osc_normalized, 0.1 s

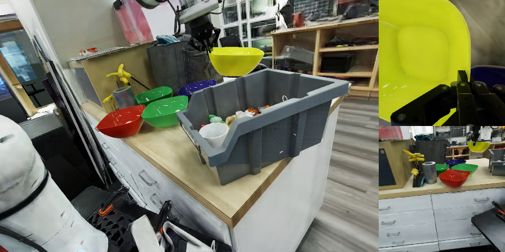R 661 -110 240, 15 -10 -98, -37 92 -15, 3. Camera -26 -421 351, 72 52 -46, 47 -86 -22

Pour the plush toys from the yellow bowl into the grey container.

[0.045, -0.023, -0.071, -0.021, -0.014, 0.062, 0.99]
